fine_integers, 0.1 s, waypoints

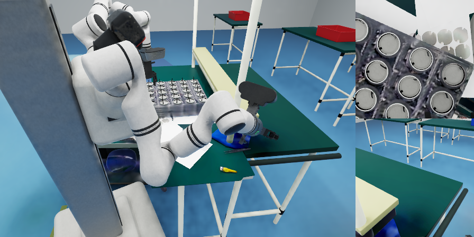R 426 -314 204, 77 24 -58, 30 -95 0, 62. L 225 298 161, 0 0 -100, -99 -10 0, 61. Camera -70 -654 629, 36 73 -58, 90 -44 0
42638,-31401,20407,-26489,-4070,-13578,6200,22523,29815,16055,-23283,21061,-59,6141

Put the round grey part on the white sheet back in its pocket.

done
